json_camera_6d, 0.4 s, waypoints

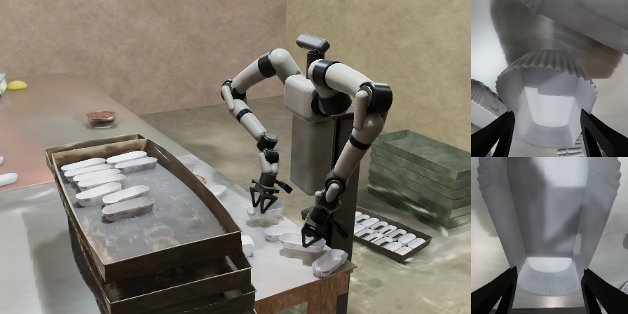R 88 185 1975, -26 95 19, 44 29 -85, 57. L 235 269 1753, -30 81 50, -31 42 -86, 59. Camera 914, 0 -94 -34
{"right": {"position": [0.088, 0.185, 1.975], "rotation": [0.858, 0.141, 0.493, 0.440, 0.291, -0.849], "gripper": 0.057}, "left": {"position": [0.235, 0.269, 1.753], "rotation": [0.902, 0.413, -0.123, -0.308, 0.416, -0.856], "gripper": 0.059}}

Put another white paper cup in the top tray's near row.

{"right": {"position": [0.083, 0.160, 1.969], "rotation": [0.859, 0.143, 0.491, 0.432, 0.313, -0.846], "gripper": 0.055}, "left": {"position": [0.232, 0.245, 1.741], "rotation": [0.898, 0.421, -0.125, -0.310, 0.406, -0.860], "gripper": 0.058}}
